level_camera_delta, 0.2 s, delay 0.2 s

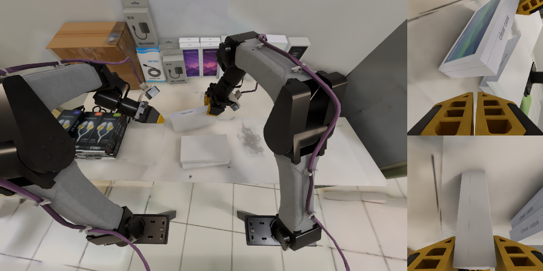R 13 431 318, -47 86 -20, 23 -10 -97, 28. L -162 416 264, 78 62 -6, 54 -72 -44, 0. Camera 525, -1 90 43, 100 2 0

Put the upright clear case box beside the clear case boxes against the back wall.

R506439504533493498472 L500500500
